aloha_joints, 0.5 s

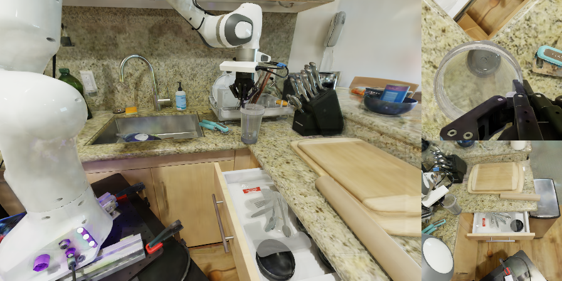R joints 27 24 -32 -100 15 120 -22, 648 -14 157, 0 1 -100, -17 98 1, 5. Camera 35 -435 368, 63 63 -46, 71 -71 0
[0.466, 0.413, -0.558, -1.747, 0.260, 2.090, -0.379, 0.05]

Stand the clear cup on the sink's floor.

[0.458, 0.415, -0.558, -1.720, 0.254, 2.063, -0.379, 0.00]
